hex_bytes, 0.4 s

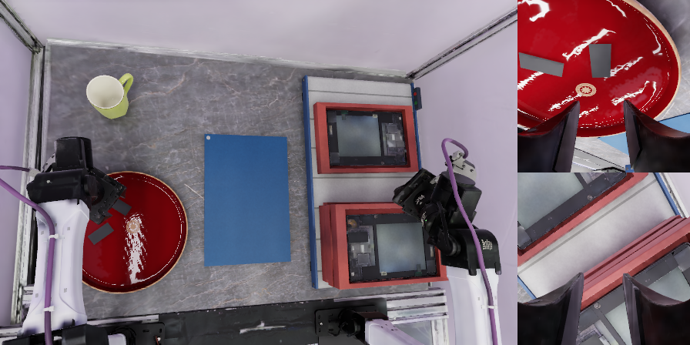R 537 681 51, 39 77 51, 85 -9 -52, 39. L -159 817 28, -3 100 1, 54 0 84, 44. Camera 900, 23 96 13, 97 -23 0

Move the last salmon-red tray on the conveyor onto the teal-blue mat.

84279A83DA3B77C53C861800800800800800800789
